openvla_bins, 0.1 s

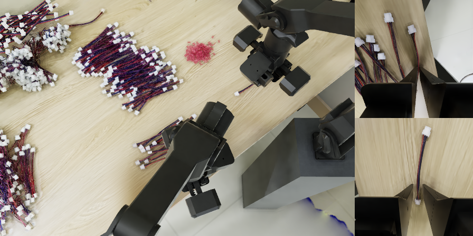R 210 -106 869, 1 36 93, -66 -70 28, 15. L 24 127 787, -1 34 94, 34 89 -32, 2. Camera 796, 0 -34 -94

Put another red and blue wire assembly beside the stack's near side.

128 128 128 128 128 128 46 128 126 127 130 128 127 0
